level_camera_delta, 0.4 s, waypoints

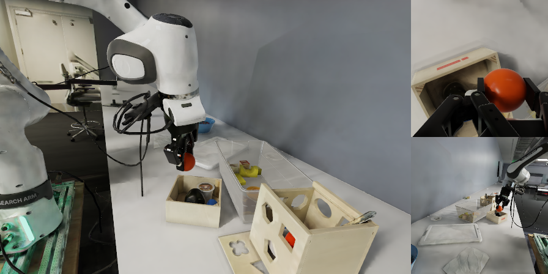R -43 251 517, 6 95 30, 38 -31 87, 49. Camera 374, 2 33 94, 100 -5 0

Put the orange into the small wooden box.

R498495478501496500460
